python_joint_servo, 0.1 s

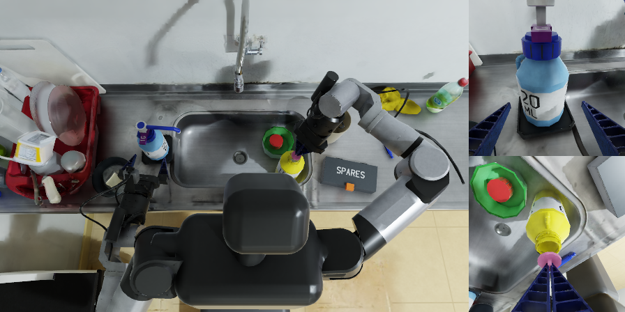R joints -92 -75 74 -97 -119 85 3, 335 -189 241, -17 20 -97, -77 -64 0, 4. L joints 45 33 13 -139 58 8 110, 330 327 210, 98 -12 -18, -12 -99 2, 102. Camera -18 29 1218, 33 0 -94, -1 -100 0
right.servo_j([-1.613, -1.301, 1.295, -1.686, -2.078, 1.479, 0.054])
right.gripper.move(0.004)
left.servo_j([0.783, 0.578, 0.222, -2.425, 1.009, 0.134, 1.913])
left.gripper.move(0.102)

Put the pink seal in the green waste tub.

right.gripper.move(0.000)
left.servo_j([0.777, 0.590, 0.239, -2.414, 0.991, 0.128, 1.891])
left.gripper.move(0.103)
